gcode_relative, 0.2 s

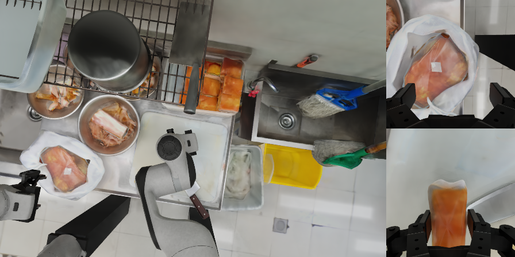R 535 -101 120, 0 3 -100, -93 -36 -1, 42. L 323 297 309, -4 -1 -100, -100 0 4, 85. Camera 562 -169 1118, 6 0 -100, 16 -99 1

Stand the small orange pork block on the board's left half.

T1 G91 G1 X-20.0 Y25.7 Z-0.1 A-0.4 B0.4 C11.8 S41.8
